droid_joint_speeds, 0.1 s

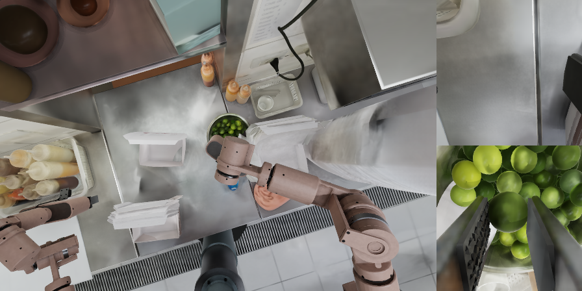R joints 14 99 -20 -56 96 79 -69, 523 -142 151, 26 -13 -96, 72 68 11, 22. L joints 20 71 -57 -93 -64 139 -52, 422 419 179, -1 1 -100, -1 -100 -1, 82. Camera 493 -89 997, 4 -1 -100, -19 -98 0

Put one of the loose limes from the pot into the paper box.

[0.26, 0.01, -0.04, -0.67, -0.25, -0.14, 0.19, 0.88, 0.00, 0.00, 0.00, 0.00, 0.00, 0.00, 0.00, 0.01]
